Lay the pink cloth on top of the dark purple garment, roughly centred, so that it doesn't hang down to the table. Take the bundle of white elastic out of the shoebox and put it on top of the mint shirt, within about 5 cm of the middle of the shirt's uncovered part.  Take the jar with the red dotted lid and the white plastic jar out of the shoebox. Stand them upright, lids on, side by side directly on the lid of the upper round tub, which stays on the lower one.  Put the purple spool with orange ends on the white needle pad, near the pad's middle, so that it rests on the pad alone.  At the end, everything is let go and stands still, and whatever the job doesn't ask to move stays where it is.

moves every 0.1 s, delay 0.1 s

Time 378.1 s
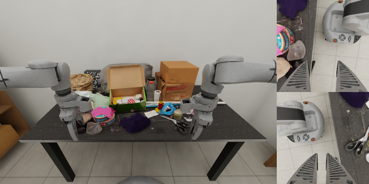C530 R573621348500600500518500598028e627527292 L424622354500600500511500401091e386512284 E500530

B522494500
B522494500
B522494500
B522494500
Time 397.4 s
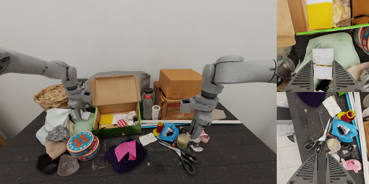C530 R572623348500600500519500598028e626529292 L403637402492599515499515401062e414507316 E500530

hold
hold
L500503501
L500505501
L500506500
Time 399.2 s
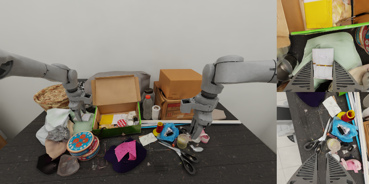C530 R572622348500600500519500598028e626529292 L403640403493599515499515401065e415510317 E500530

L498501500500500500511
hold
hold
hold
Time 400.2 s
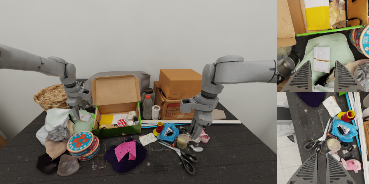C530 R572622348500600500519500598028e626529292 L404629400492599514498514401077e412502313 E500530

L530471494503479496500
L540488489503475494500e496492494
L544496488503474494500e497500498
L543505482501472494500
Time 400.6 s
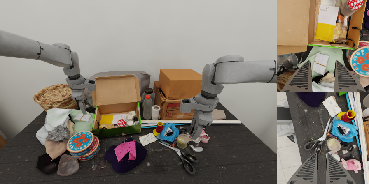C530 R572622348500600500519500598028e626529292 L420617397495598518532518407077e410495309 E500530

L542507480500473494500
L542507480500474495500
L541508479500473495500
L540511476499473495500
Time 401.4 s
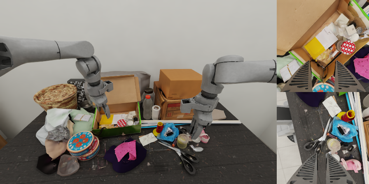C530 R572622348500600500519500598028e626529292 L453622387501598520583511445077e412502313 E500530

L563495479502455492500e518481505
L552505481500459494500e520487508
L540516484499466496500e522494511
L524521496500484499500
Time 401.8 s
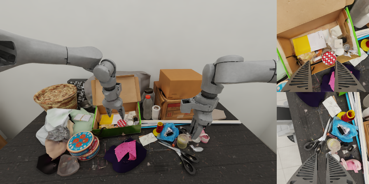C530 R572622348500600500519500598028e626529292 L472625381500598522599503488077e417500316 E500530

L515522504501497500500
L507515502
L503506500e507497502
Le505494500
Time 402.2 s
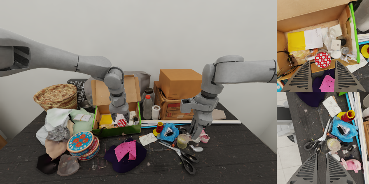C530 R572622348500600500519500598028e626529292 L475631382499597522599503490077e422501319 E500530

L503497502
L503498500
L502499500
L502499500
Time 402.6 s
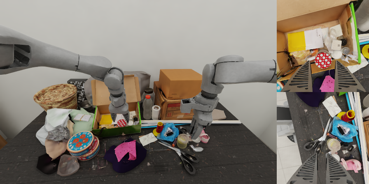C530 R572622348500600500519500598028e626529292 L475630382499597523599503490077e423500319 E500530

hold
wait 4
L499505503
L499510505500500499500
L498514504
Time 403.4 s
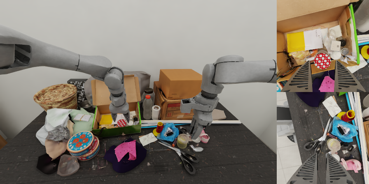C530 R572622348500600500519500598028e626529292 L476631383500597523600502491077e423501319 E500530

L497515502e510500504
L497516502e512499505
L500509506
L499506503
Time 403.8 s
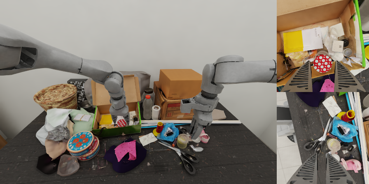C530 R572622348500600500519500598028e626529292 L476636385501597523600501490077e426502320 E500530

L498505500
L498503501500500501494
L497502501500500501494
L497502500500500501488
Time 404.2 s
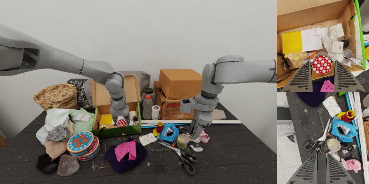C530 R572622348500600500519500598028e626529292 L476637385501597523600502491071e427502321 E500530

L497502499500500501488
L498502499500500500490
L499501500500500500494
L499501500500500500494e503496500
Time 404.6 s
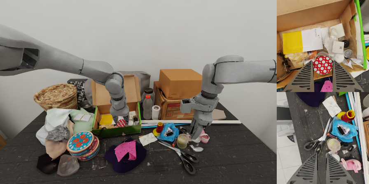C530 R572622348500600500519500598028e626529292 L476637385500597523600502491062e427502321 E500530

L499501500500500500495e504496500
L499501500500500500505
L499489499
L499477498
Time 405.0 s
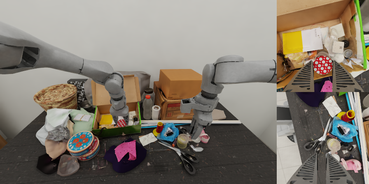C530 R572622348500600500519500598028e626529292 L475636385500597523600502490062e427499320 E500530

L500457497
L501443497
L498434497
L495431496
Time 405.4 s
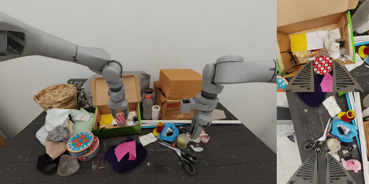C530 R572622348500600500519500598028e626529292 L475617382500598522600502491062e423490314 E500530

L474450490498503500500e487468475
L454470483495505501500e481478475
L442485480494505501500
L441492481494505500500
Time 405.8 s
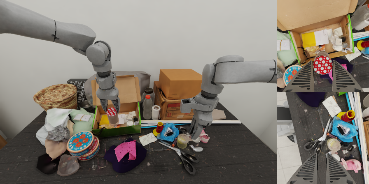C530 R572622348500600500519500598028e626529292 L459604375500599516599503485062e416482306 E500530

L439498478493505500500
L439498478493505500500e479501483
L438499477493504500500e481502484
L440496479494505500500
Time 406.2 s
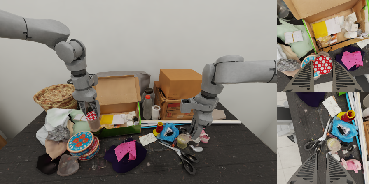C530 R572622348500600500519500598028e626529292 L437605367500600506598502478062e407484300 E500530

L458512484495503500500
L476529487496501499500
L491528492
L498522495e502502504
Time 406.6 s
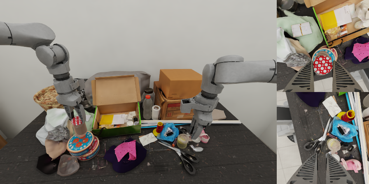C530 R572622348500600500519500598028e626529292 L421612361500600501596500474062e401489298 E500530

L502515500e506496504
L502508506
L501504504
L500502500
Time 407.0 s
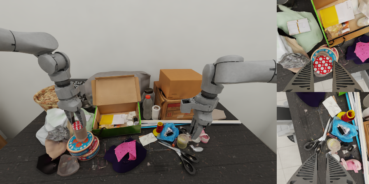C530 R572622348500600500519500598028e626529292 L421616361500600500596500474062e401490299 E500530

hold
hold
hold
L500500501500500500519
L500500501500500500519
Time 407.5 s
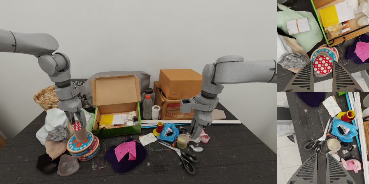C530 R572622348500600500519500598028e626529292 L421617361500600500596500474068e402490299 E500530

L500499501500500500512
Le503495500
Le503495500
L500499503
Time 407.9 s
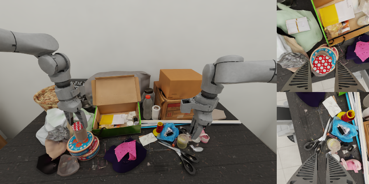C530 R572622348500600500519500598028e626529292 L421617361500600500596500474079e402490299 E500530

hold
hold
hold
hold
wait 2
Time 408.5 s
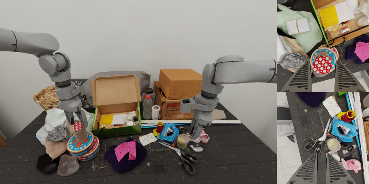C530 R572622348500600500519500598028e626529292 L422617361500600500596500474079e402489299 E500530

L500487500
L500474500
L519470506
L536472513
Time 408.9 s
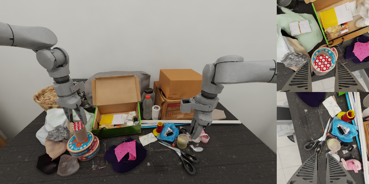C530 R572622348500600500519500598028e626529292 L423611361501600500597499474079e405486299 E500530

L551487521501500501494e547477521
L559501524502499501494e553484526
L564510524505496500488
L562517521507492500488
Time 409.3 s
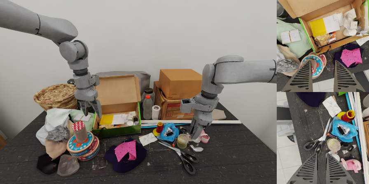C530 R572622348500600500519500598028e626529292 L447607371501600504597500478068e422479307 E500530

L562522518508490500489
L562523517508490500495
L563523515508490500500
L564524515508490499500e511527521
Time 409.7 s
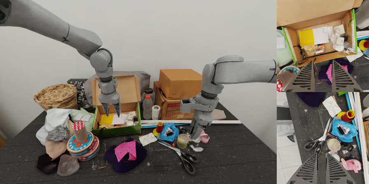C530 R572622348500600500519500598028e626529292 L469614378501599515600501491057e433480312 E500530

L551534512505492499500e509536524
L536547508503492499500
L519542506501496500500
L508532503e503529513
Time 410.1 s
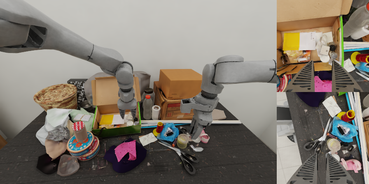C530 R572622348500600500519500598028e626529292 L488628385499597524600500503057e439491320 E500530

L502517502e495519507
L499510496
L500503497
L500501498
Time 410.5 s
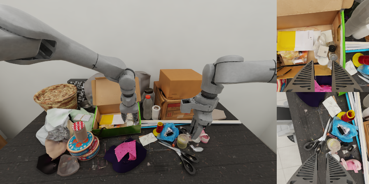C530 R572622348500600500519500598028e626529292 L489632386499597524600500503057e439497322 E500530

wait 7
L500507501
L500514502
L500517503
L499517504e497517505
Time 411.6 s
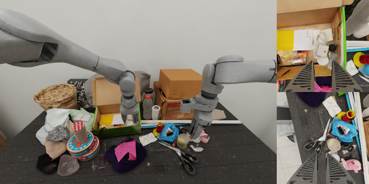C530 R572622348500600500519500598028e626529292 L489635386500597523600500502057e440499323 E500530

L499516504e496518505
L498517502
L499510501
L501503500
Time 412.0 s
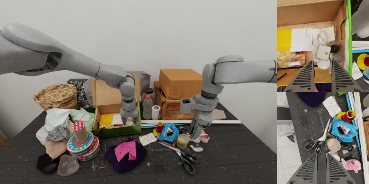C530 R572622348500600500519500598028e626529292 L488641387499597523600500502057e439504324 E500530

L501500501500500500494
L501500501500500500494
L501500501500500500488
L501500500500500500488
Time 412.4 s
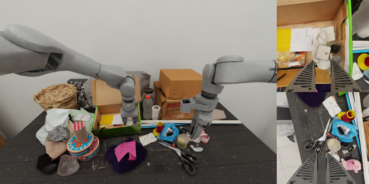C530 R572622348500600500519500598028e626529292 L489641387499597523600500502046e440505325 E500530

L501500500500500500490
L500500500500500500493
L500500500500500500494
L500492498500500500494
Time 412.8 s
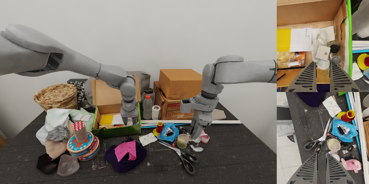C530 R572622348500600500519500598028e626529292 L489641387499597523600500502043e439504324 E500530

L500483495500500500504
L500476495
L500473495
L500462494
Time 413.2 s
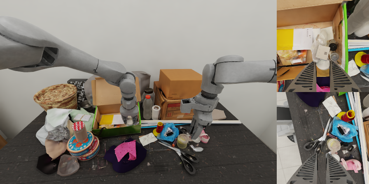C530 R572622348500600500519500598028e626529292 L489635385499597523600501502043e437500323 E500530

L500452492e482475487
L497443489e479470482
L493441484
L475461475497504500500
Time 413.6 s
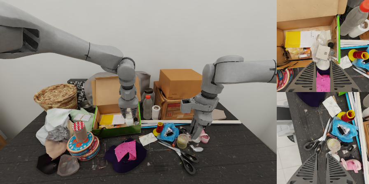C530 R572622348500600500519500598028e626529292 L488613379499597523600501502043e428491316 E500530

L456488464494508500500
L447500459493509500500
L449500460493509499500e464490471
L449501460493508500500e470490471
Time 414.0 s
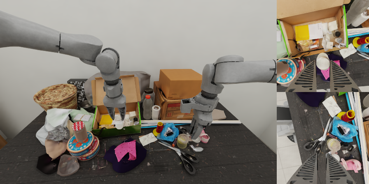C530 R572622348500600500519500598028e626529292 L469612362501599512599500490043e413487306 E500530

L451496464494509500500
L450499464493509500500
L448502464493509500500
L444504475496506499500e474504471
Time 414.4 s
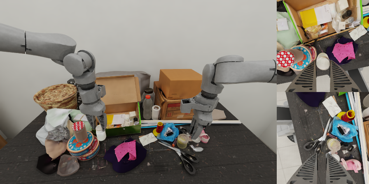C530 R572622348500600500519500598028e626529292 L448612347500600503597500476043e401487295 E500530

L440505484498502499500e476506470
L443500499
L448504502
L469514500
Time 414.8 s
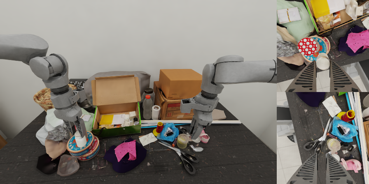C530 R572622348500600500519500598028e626529292 L424615345501600501596500474043e392491287 E500530

L490521498e499505502
L499519498e504498507
L500511503
L500505502
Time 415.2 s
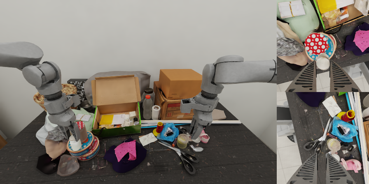C530 R572622348500600500519500598028e626529292 L421621344501600501597499474043e391494286 E500530

L500503500
hold
hold
hold
L499501500500500500517
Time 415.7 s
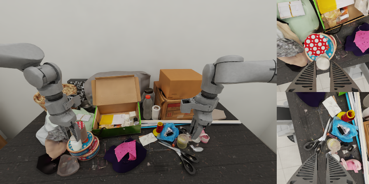C530 R572622348500600500519500598028e626529292 L422622344501600501597499474043e391494286 E500530

L499501500500500500517
L500501500500500500512
Le503495502
Le503495502
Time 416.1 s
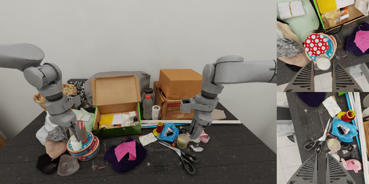C530 R572622348500600500519500598028e626529292 L421623344501600500597499474059e391494286 E500530

L500497503
hold
hold
hold
